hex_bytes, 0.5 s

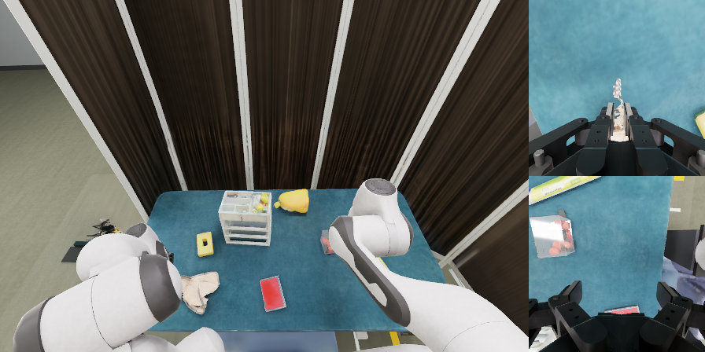R 266 772 391, 0 100 0, 2 0 -100, 85. L -405 982 404, 1 100 -1, 28 0 96, 11. Camera 1079, -1 72 70, 100 2 0

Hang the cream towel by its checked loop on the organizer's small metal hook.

800800800800800800002764853543806805CA2FFC
